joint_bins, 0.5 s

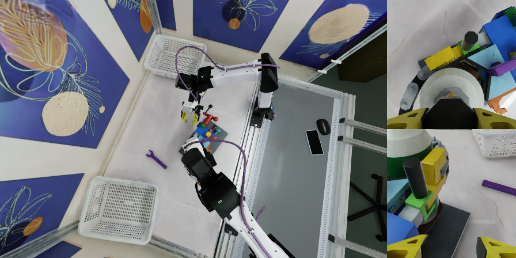R joints 14 111 92 -48 -65 -65, 374 -57 193, -7 92 -39, 100 6 -2, 31. L joints -33 89 98 -68 8 9, 297 82 264, 34 -39 -86, -70 -71 4, 30. Camera 293 115 847, 8 -22 -97, -95 -31 -1

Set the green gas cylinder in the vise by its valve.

128 128 128 128 128 128 87 128 129 129 128 128 128 0
